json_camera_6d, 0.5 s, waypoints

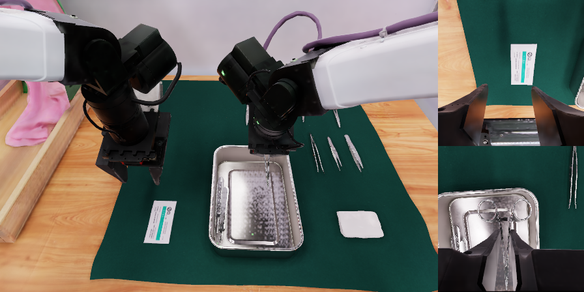R 94 7 560, 11 10 99, 99 3 -11, 13. L -135 50 500, 3 48 87, 100 4 -5, 55. Camera 494, -1 -71 -70
{"right": {"position": [0.094, 0.007, 0.560], "rotation": [0.042, -0.994, 0.099, 0.994, 0.031, -0.109], "gripper": 0.013}, "left": {"position": [-0.135, 0.050, 0.500], "rotation": [0.055, -0.875, 0.482, 0.998, 0.036, -0.049], "gripper": 0.055}}

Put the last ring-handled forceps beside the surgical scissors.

{"right": {"position": [0.122, -0.106, 0.666], "rotation": [0.062, -0.994, 0.089, 0.995, 0.055, -0.084], "gripper": 0.000}, "left": {"position": [-0.014, 0.048, 0.518], "rotation": [0.004, -0.915, 0.404, 0.997, -0.029, -0.075], "gripper": 0.024}}
